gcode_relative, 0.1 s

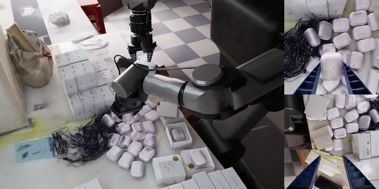R 283 -286 198, 0 17 -99, 100 0 0, 52. L 413 -80 109, 2 -35 -94, -100 -6 1, 46. Camera 583 626 871, -23 -71 -67, -95 31 0

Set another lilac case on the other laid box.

T1 G91 G1 X0.0 Y0.0 Z0.0 A0.0 B0.0 C0.0 S52.7
T2 G91 G1 X0.0 Y10.5 Z-0.2 A0.8 B-0.4 C0.1 S40.0
